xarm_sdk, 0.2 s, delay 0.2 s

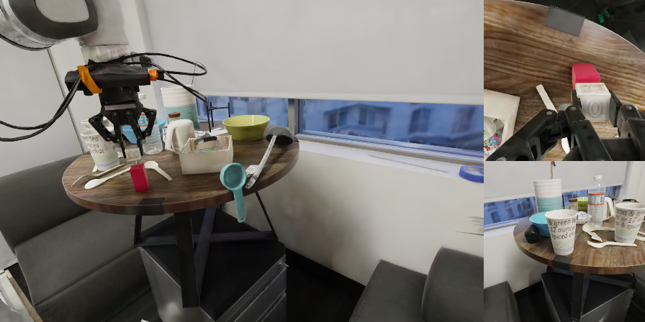R 350 -86 99, 0 1 -100, -78 62 0, 31. Camera 82 -606 271, 73 57 -38, 59 -81 -7
arm.set_servo_cartesian([350.2, -85.8, 98.5, 179.9, 0.3, -128.4])
arm.set_gripper_position(293)

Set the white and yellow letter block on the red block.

arm.set_servo_cartesian([349.6, -87.5, 78.3, 180.2, 0.3, -129.3])
arm.set_gripper_position(0)
